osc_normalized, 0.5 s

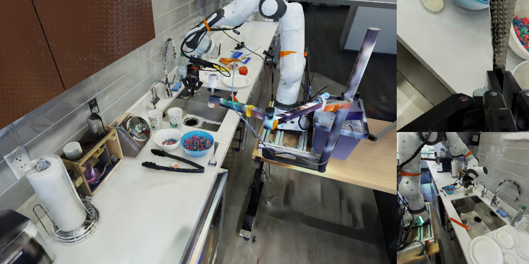R 499 179 191, -22 65 -73, 68 63 36, 9. Camera -17 1316 868, 31 -74 -60, -92 -38 0

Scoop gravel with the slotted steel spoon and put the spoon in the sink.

[0.011, -0.389, -0.244, -0.412, -0.052, -0.241, 0.99]
